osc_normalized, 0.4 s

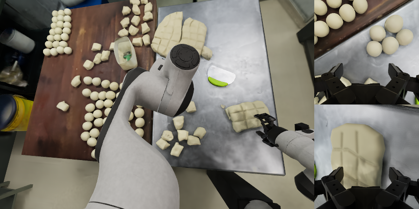R 423 -328 45, 45 13 -88, -85 -24 -47, 85. L 570 108 183, 10 20 -97, 85 -52 -1, 85. Camera 368 54 763, 21 18 -96, 4 -98 -17

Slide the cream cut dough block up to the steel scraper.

[-0.007, -0.003, -0.049, 0.000, 0.000, 0.000, -1.00, -0.267, 0.212, 0.139, 0.000, -0.002, 0.002, -0.99]
